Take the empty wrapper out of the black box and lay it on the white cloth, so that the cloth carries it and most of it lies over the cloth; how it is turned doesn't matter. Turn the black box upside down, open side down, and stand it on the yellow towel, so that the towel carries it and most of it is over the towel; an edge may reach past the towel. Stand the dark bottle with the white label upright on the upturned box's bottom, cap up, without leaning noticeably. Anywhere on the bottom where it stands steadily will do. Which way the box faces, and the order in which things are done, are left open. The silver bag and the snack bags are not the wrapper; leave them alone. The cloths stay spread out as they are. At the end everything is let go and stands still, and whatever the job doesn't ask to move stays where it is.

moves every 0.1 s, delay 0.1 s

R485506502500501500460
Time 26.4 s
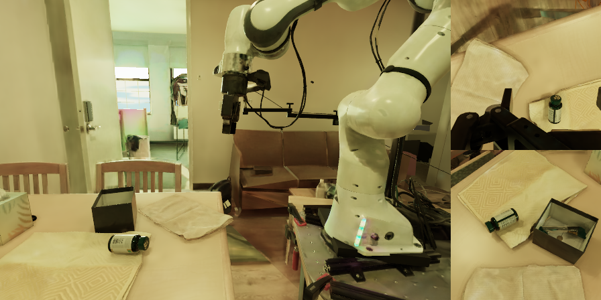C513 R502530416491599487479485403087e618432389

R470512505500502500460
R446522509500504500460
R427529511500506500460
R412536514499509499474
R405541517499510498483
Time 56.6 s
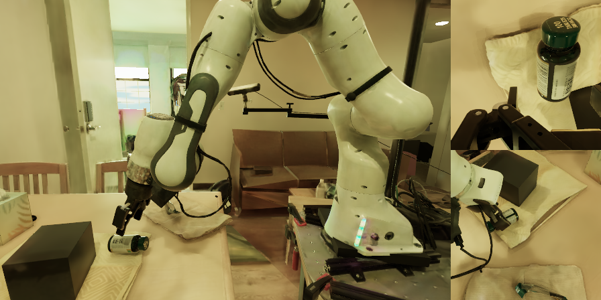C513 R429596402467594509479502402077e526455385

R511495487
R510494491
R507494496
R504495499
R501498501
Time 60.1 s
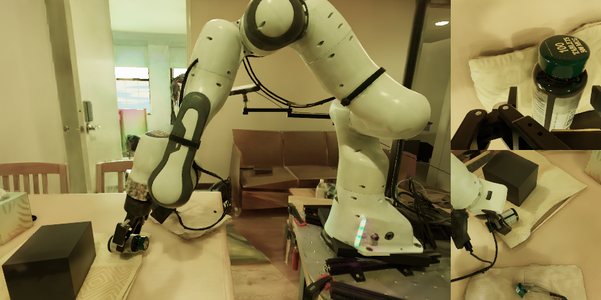C513 R429608400469595506482500402077e520464388

R494509498500498502500
R495507498500498502500
R495504498500498502500
R496501498500498503500
R496499497499498503500
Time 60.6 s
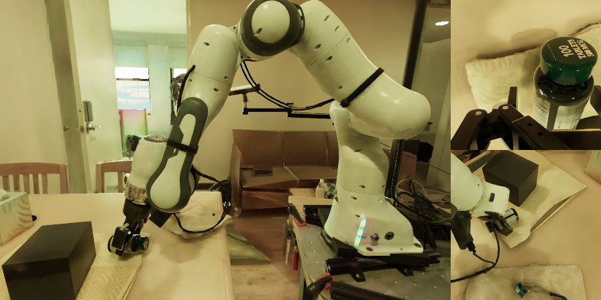C513 R428611400469595506482501402077e518466388

R497499497499498503500
R497499497500498502500
R499500498
R500500499
hold
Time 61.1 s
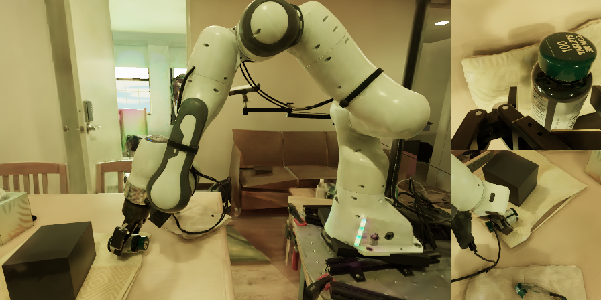C513 R427611400467594505483500401077e518466388

hold
hold
hold
hold
R501499500499501500460
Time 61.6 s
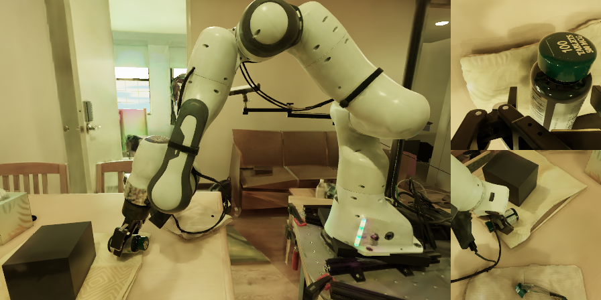C513 R427611400467594506484500401077e518467389

R501499500499501500460
R501499500500500500460
R501499500500500500460
R501499500500500500460
R501499500500500500460
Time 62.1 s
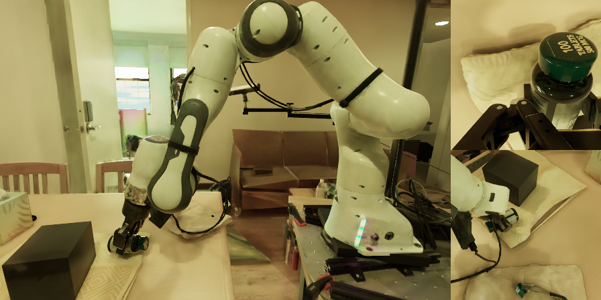C513 R427611400467594505484500401050e518466389

R501499500500500500460
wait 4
R502492499
R503484499
R504466498504495497490
R506450497508490494490
R503432494517480487490
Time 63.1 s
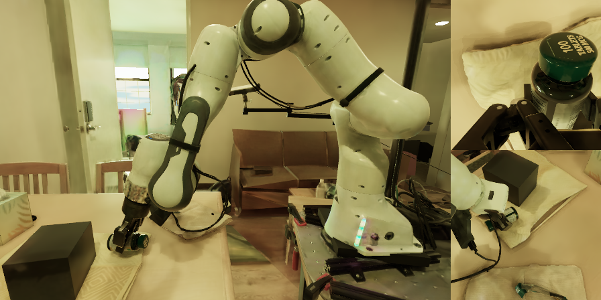C513 R426608400467594506487501401050e520464388

R501418489523473482490
R493417482530464478490
R483423477533459476490
R473439476536455474490
R465454477538453473490
